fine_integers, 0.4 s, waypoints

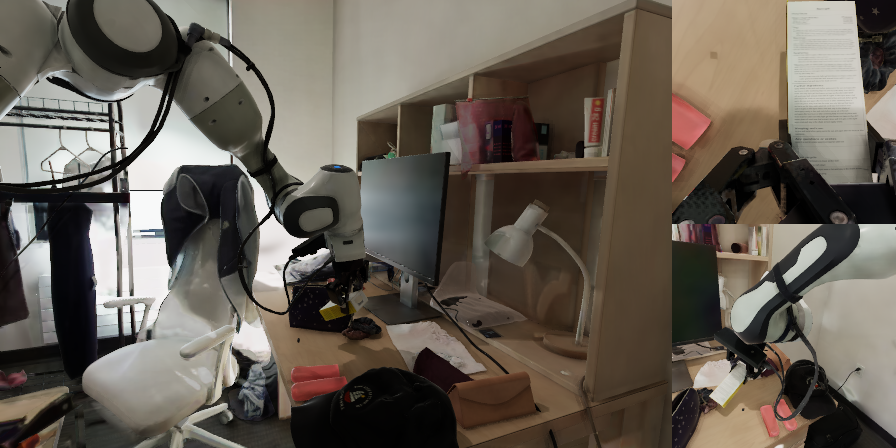R 711 151 137, 26 20 -95, 91 29 31, 52. Camera 243 -501 432, 54 83 -12, 84 -54 1
71051,15076,13687,17514,24483,4807,5162

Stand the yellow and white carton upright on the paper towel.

75646,14345,16035,10697,24614,2660,1165
